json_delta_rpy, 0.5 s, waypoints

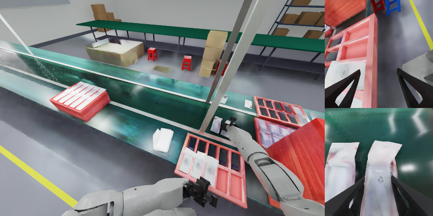R 722 -542 17, 55 -32 -77, -51 -86 0, 60. L 247 -222 31, -2 -75 -66, -83 38 -41, 88. Base. Camera 157 59 883, 69 0 -72, 0 -100 0

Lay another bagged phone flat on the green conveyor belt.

{"right": {"position": {"x": 3.9, "y": -3.1, "z": 2.9}, "grip": 0.89}, "left": {"position": {"x": 0.8, "y": 0.6, "z": -0.3}, "rotation": {"roll": 0.1, "pitch": -0.3, "yaw": 0.5}, "grip": 0.99}, "base": {"forward": 0.3, "left": -0.5, "turn_left": 0.0}}
